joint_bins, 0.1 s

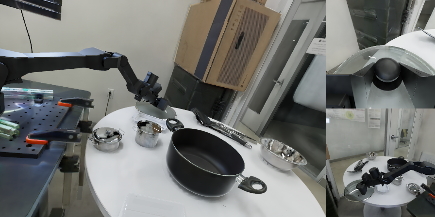R joints 34 174 132 17 0 1, 602 399 52, 75 50 -43, 54 -84 -2, 40. Camera 172 -444 391, 46 81 -36, 88 -38 27

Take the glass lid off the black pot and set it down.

128 128 128 128 128 128 0
